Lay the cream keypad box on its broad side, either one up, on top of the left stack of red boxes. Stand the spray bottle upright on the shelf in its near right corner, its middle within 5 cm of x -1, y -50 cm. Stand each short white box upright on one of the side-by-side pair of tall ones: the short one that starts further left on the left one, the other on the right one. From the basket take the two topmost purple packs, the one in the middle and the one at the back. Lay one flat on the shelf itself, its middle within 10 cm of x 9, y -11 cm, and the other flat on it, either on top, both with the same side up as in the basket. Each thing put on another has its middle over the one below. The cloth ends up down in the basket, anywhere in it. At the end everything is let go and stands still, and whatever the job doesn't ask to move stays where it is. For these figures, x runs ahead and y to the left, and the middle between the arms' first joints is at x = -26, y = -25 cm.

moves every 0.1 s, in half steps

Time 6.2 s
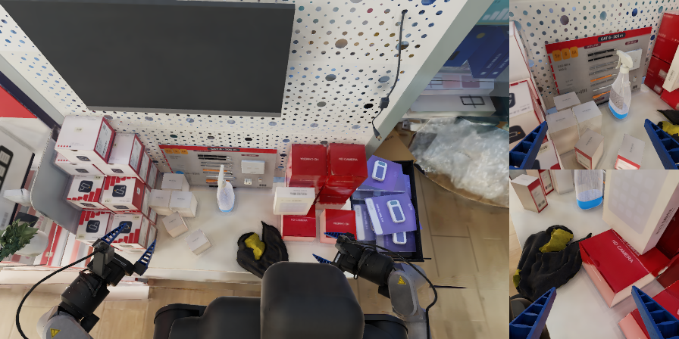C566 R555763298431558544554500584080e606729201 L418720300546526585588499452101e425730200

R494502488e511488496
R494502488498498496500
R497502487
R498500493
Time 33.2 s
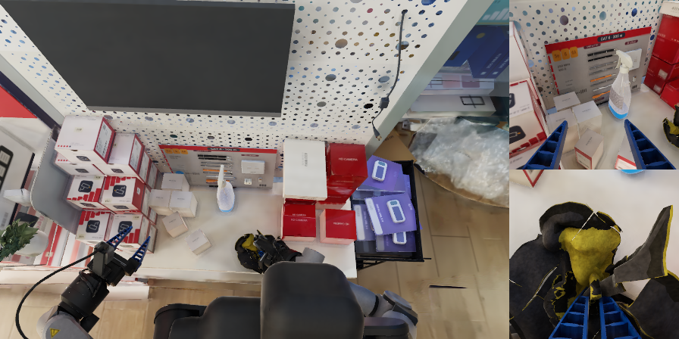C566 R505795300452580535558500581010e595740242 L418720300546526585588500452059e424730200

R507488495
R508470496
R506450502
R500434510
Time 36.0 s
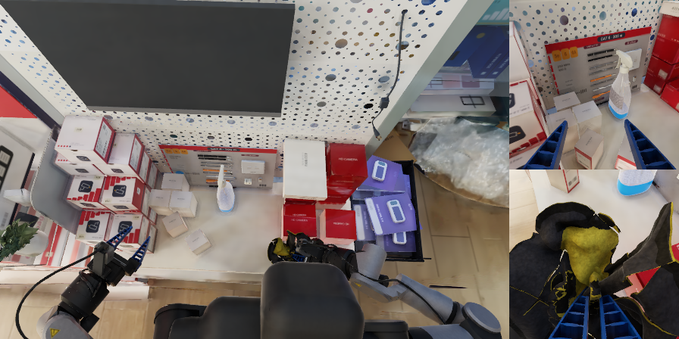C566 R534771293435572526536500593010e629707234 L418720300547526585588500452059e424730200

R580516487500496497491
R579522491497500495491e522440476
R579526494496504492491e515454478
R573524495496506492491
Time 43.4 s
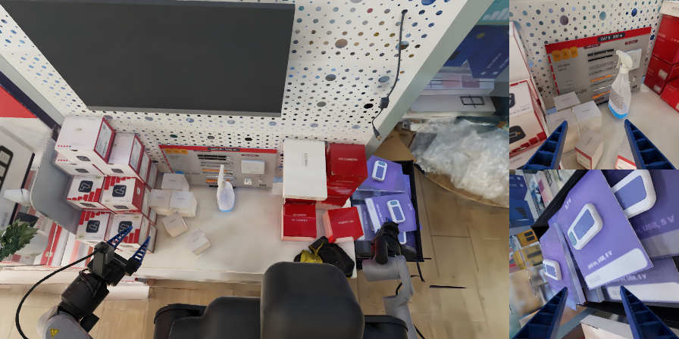C566 R623788320536568564467573441056e601736210 L418720300547526585588500452059e424730200

hold
hold
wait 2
R497526500500502500491
R496556502500502500491
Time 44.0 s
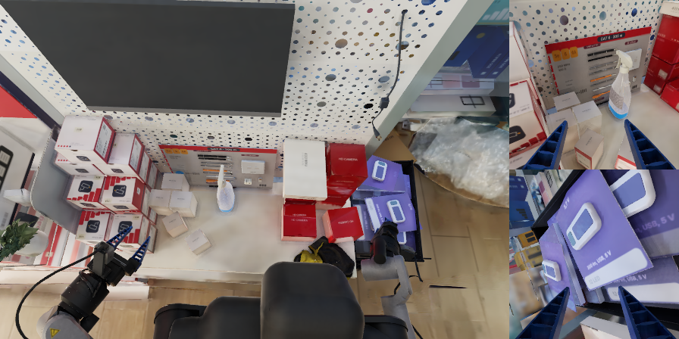C566 R622791320537567564466574442050e599737210 L418720300547526585588500452059e424730200

R493574499497502500487
R494570498498502499491
R496554499
R497544497
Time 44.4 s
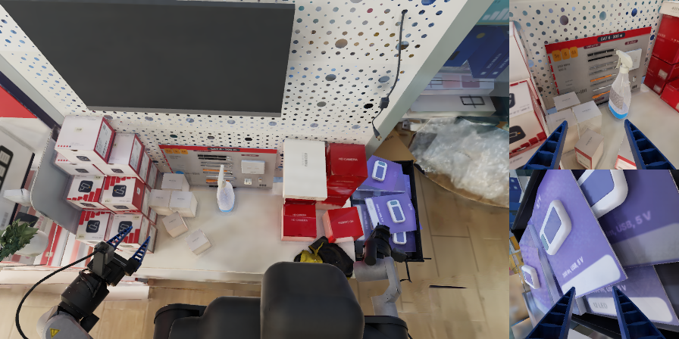C566 R622803320538568563466574442039e595740212 L418720300547526585588500452059e424730200

R502524504
R502514507503500500500
R509510515508500496500
R512514514507500495500
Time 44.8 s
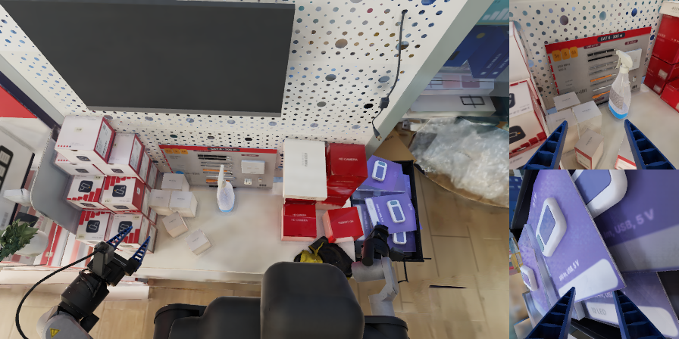C566 R622806322539565566467576444039e593741213 L418720300547526585588500452059e424730200

R510512513
R508506512504500498500
R507502508504500498495
R503502500501500498495
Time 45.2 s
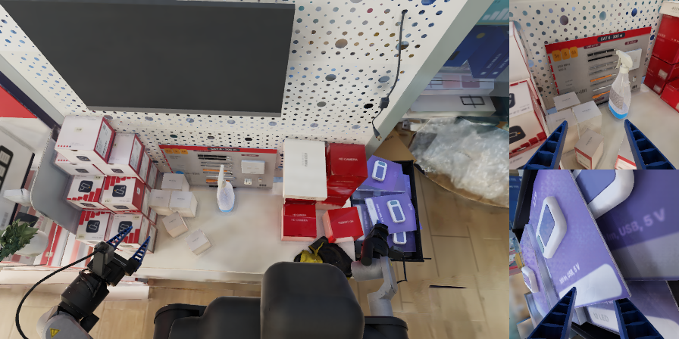C566 R624807324539563567469578446036e591742214 L418720300547526585588500452059e424730200

R501496498505500497476
R503492497509500495478
R503486493512502492475
R503476493516502490482
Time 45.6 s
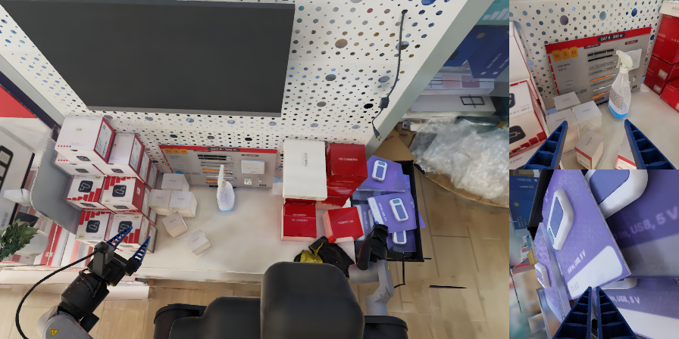C566 R624804325542555572473584453002e587743212 L418720300547526585588500452059e424730200

R501458493520502488500
R502440491521500486500
R499424489523500488500e475494462
R498418483524502486500e473492460
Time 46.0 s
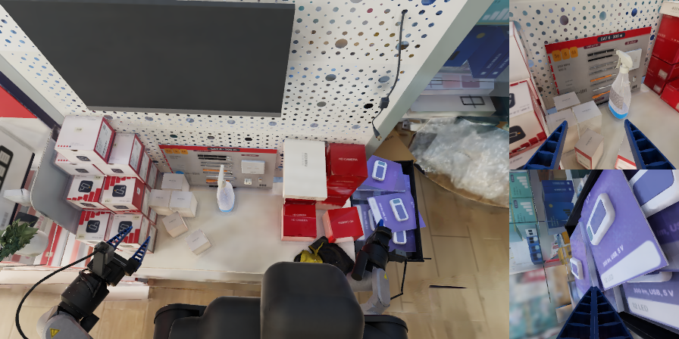C566 R624789325547537580481593468000e579743206 L418720300547526585588500452059e424730200

R491422482517498488500
R491430480511496493500
R494436479507492495500
R494446479504490495500e544470455
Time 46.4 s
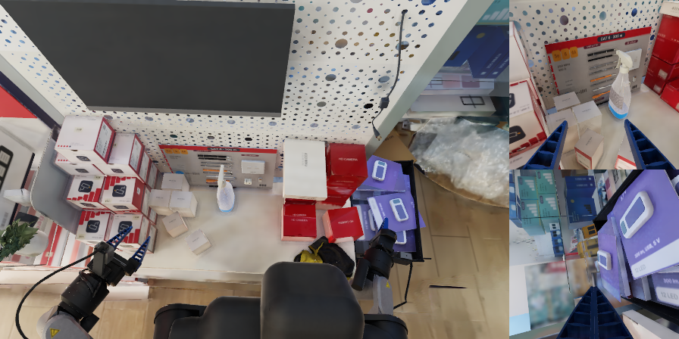C566 R622775322546528585487596476000e579740198 L418720300547526585588500452059e424730200

R497472485501492496500e533478472
R498496493
R500504497
hold
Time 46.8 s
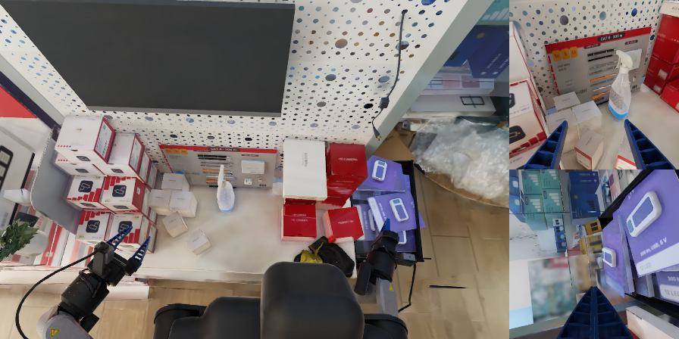C566 R622772320544527586489596476000e584738196 L418720300547526585588500452059e424730200

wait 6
R496504505500500503500e507500503
R489516517498496506500e531496512
R483530530492492509500e561492526
R487540536488490511500e584484539
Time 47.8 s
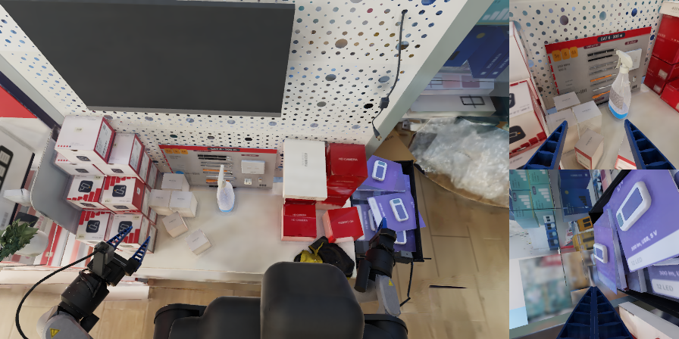C566 R620778323540533586484594471000e592736199 L418720300547526585588500452059e424730200

R496544533488490508500e593474547
R516542525486494504500e592466551
R532534515486498499500e582464551
R538520510488502496500e563466543
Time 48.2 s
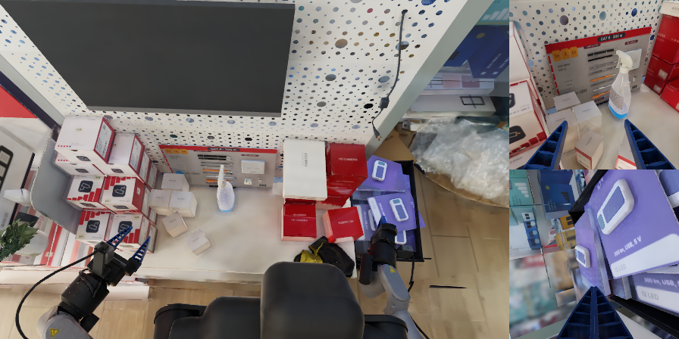C566 R624786327537543583481590462000e608730208 L418720300547526585588500452059e424730200

R528512507493502497500e539478529
R511502506e516490513
hold
hold
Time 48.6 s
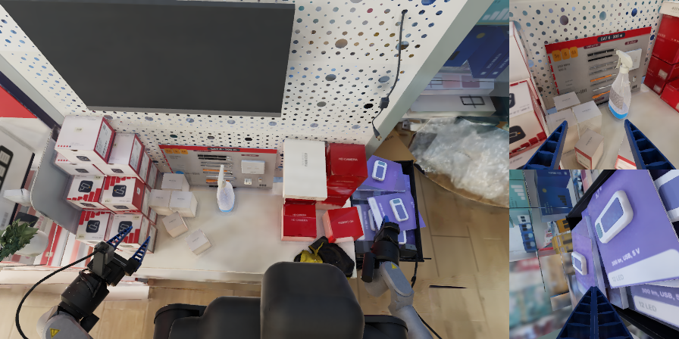C566 R627787327537544582482590460000e612728211 L418720300547526585588500452059e424730200

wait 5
R489524504497500500524
R481546508494500501524
R482538506496500502516
R489530507499498502514
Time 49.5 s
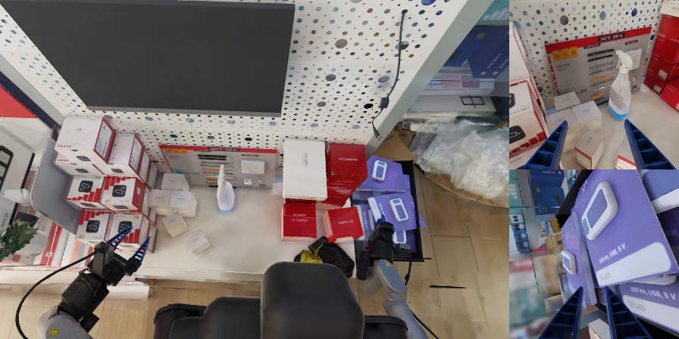C566 R624794328537546580482589458026e610731213 L418720300547526585588500452059e424730200

R493534505499498502512
R493534502499500502507
R493526502
R495520503
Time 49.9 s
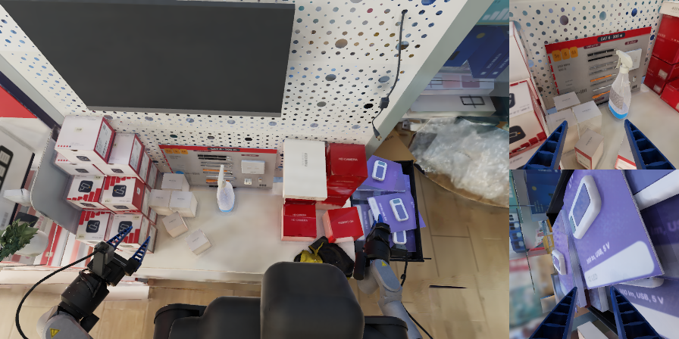C566 R624800329537547580481588457035e607733215 L418720300547526585588500452059e424730200

R496518502
R497514500
R499512502
R500510503
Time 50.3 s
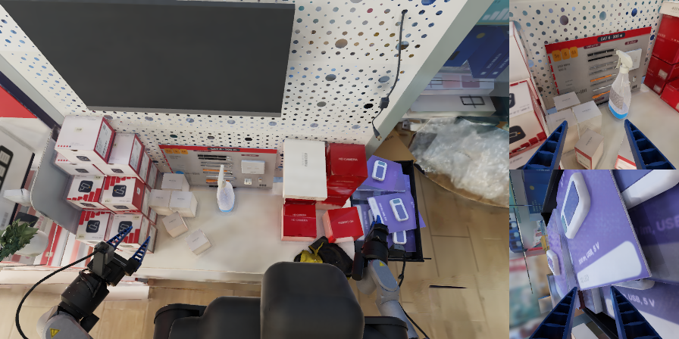C566 R623803329537547580481588457035e605735216 L418720300547526585588500452059e424730200

R500508503
R500510500
R500506500
hold
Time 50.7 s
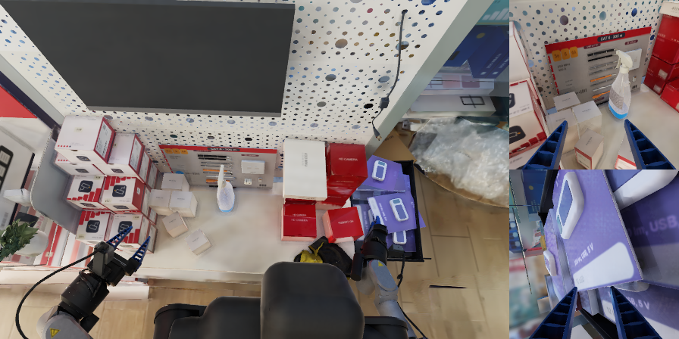C566 R623805329537547580481588457035e604736216 L418720300547526585588500452059e424730200

hold
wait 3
R504506508
R506512515504500498500
R508508519
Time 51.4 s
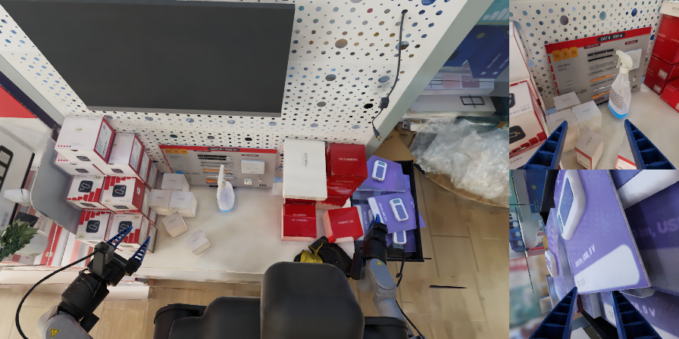C566 R624806331537545581482589458035e602737218 L418720300547526585588500452059e424730200

R507508513
R509502515
R504502508
R502500507
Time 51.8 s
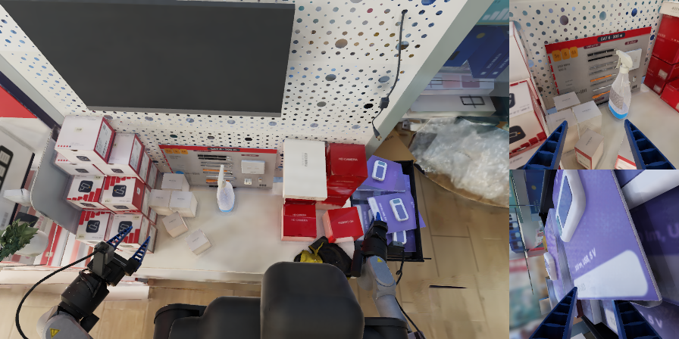C566 R625807333537545581482589459035e602738220 L418720300547526585588500452059e424730200

R504500508
R504500511
R504500511
R504500508
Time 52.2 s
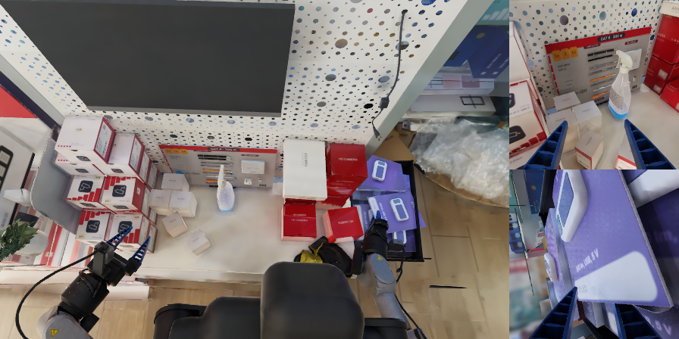C566 R626807335537545581481589459035e602738222 L418720300547526585588500452059e424730200

R502500504
hold
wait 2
R502504501
R502508501
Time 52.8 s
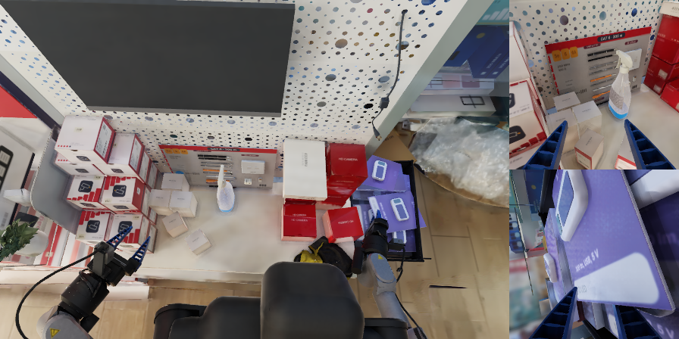C566 R626807336537545581482589459035e602738222 L418720300547526585588500452059e424730200

R500508500499500502495
R498506499499500502495
R498504499498500499492
R498502499498500499494
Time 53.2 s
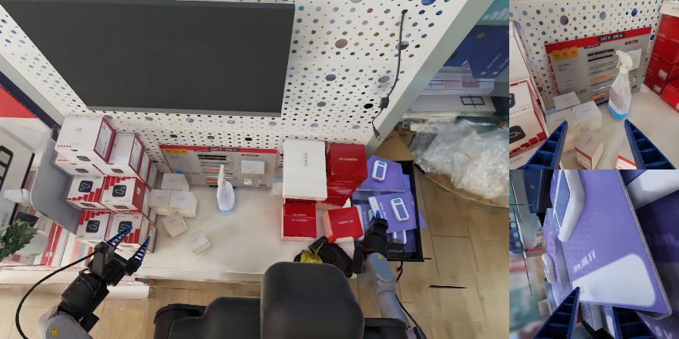C566 R626808336537546581482589458029e601738223 L418720300547526585588500452059e424730200

R498496499501500498486
R500488497504500498487
R499480494507502498475
R498474493510502498477
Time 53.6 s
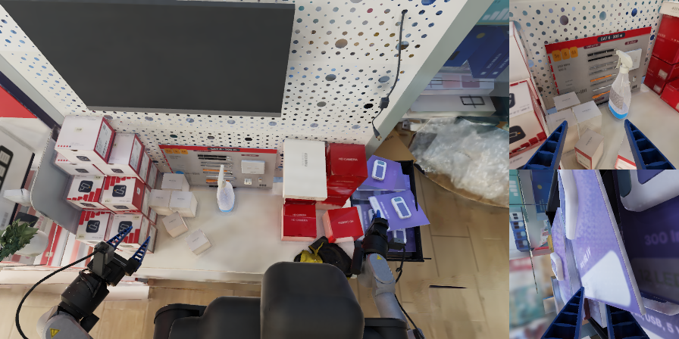C566 R626804336538541583484591462018e601738221 L418720300547526585588500452059e424730200

R499456492515500494481
R500442490519500492484
R502464491511502496486
R501490496503502500487
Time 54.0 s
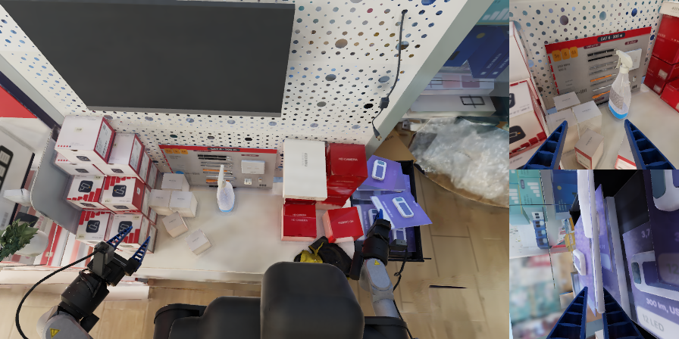C566 R626796335539532586487595470013e598739216 L418720300547526585588500452059e424730200

R501500498500500500488
R501500498500500500488
R501474493507500498490
R500446490512500494490
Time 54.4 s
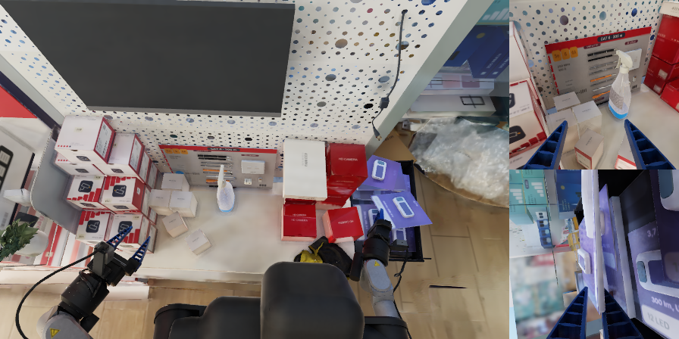C566 R626792335539529587489596473013e598739214 L418720300547526585588500452059e424730200

R503426484515502491490
R503416480516502493490
R492428465512496494490
R478444454508492493490
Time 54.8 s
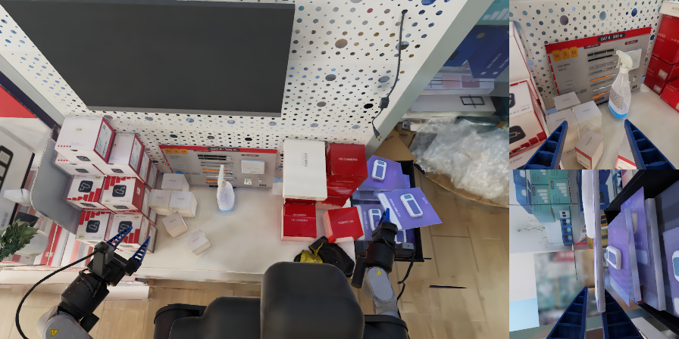C566 R624777330539518590494598483013e599736206 L418720300547526585588500452059e424730200

R467458448508488493490
R462462449508486493490
R462468449506486492490
R474480466504490495490
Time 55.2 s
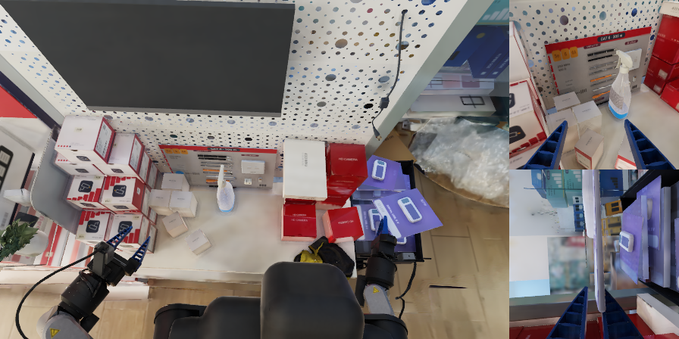C566 R617769321531511594499599488013e600730195 L418720300547526585588500452059e424730200

R470486463505490494490
R458476456509484492490
R450480447506482492490
R471490466504490495490
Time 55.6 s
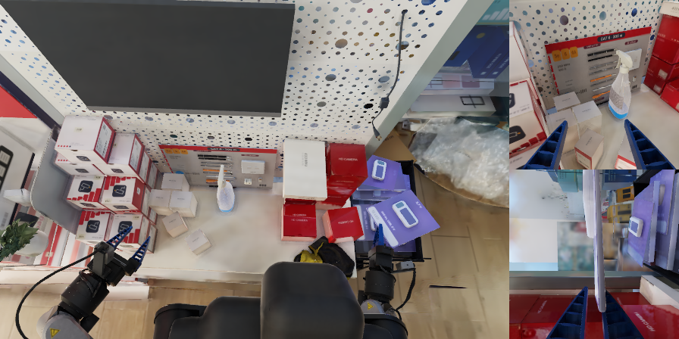C566 R609765313522505597505600494013e604723189 L418720300547526585588500452059e424730200

R468494466503488497490
R457488455505482494490
R449488446503480493490
R468494466501488496490
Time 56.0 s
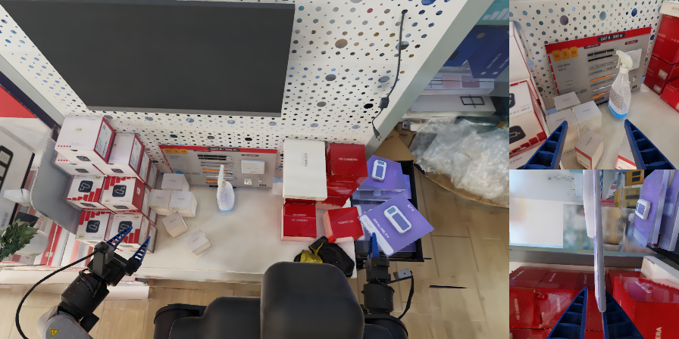C566 R602762305511501599509600498013e608716187 L418720300547526585588500452059e424730200

R468498466500486497490e535466508
R454496455501480496490e546458514
R442500448498476496490
R465502467498486499490
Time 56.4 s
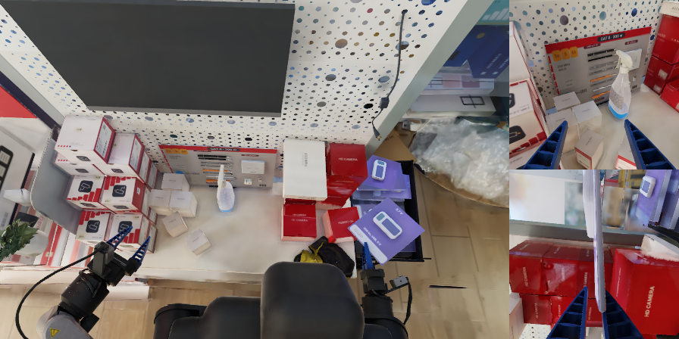C566 R593762297499501600512599499013e615709189 L418720300547526585588500452059e424730200

R465504470498486499490
R450504460497478497490e532474524
R442510451496476499490e537470530
R463504473498484499490
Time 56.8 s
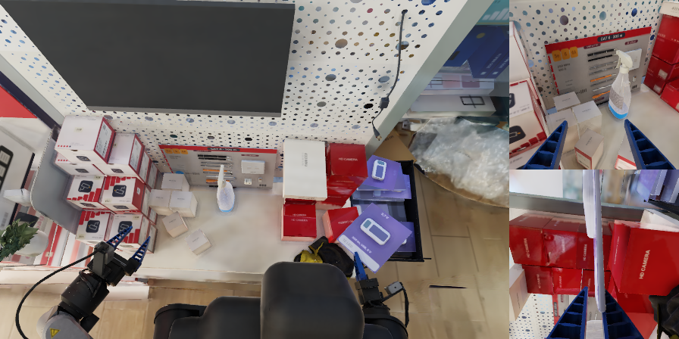C566 R584763290485503599513599499013e620705192 L418720300547526585588500452059e424730200

R459504477497484500490
R446502472499480502490
R436506464499476502490e519496528
R461504479499486502490e521498532
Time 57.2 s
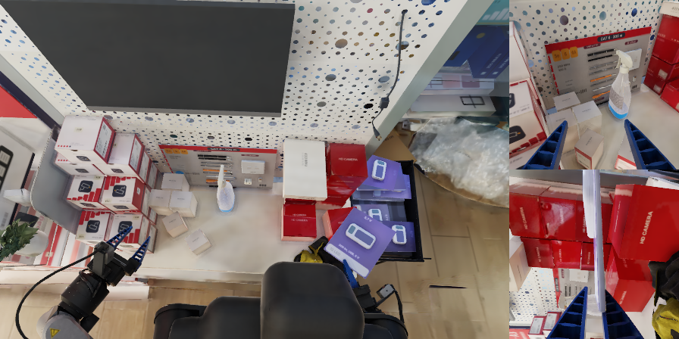C566 R574764284472504596513599500013e622704195 L418720300547526585588500452059e424730200

R457502483500484503490
R439500480502478504490
R430502475500476503490
R459502485499486502490e511506527
